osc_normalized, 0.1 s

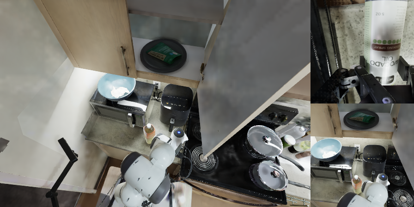R 355 -182 79, 0 0 -100, 15 99 0, 52. Camera -28 -106 1320, 53 10 -84, 19 -98 0

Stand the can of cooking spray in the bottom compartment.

[0.042, 0.017, 0.134, -0.013, -0.064, 0.012, 0.72]
